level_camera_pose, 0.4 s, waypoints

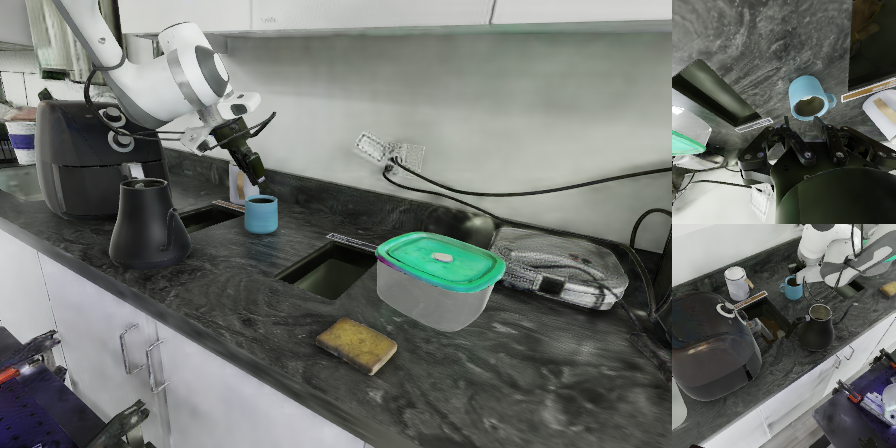R -172 202 787, 38 88 28, -57 -1 82, 49. Camera 336, 3 35 94, 100 -8 0
R457551447538588528443499582049

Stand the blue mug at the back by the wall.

R458551445539589524447500585048
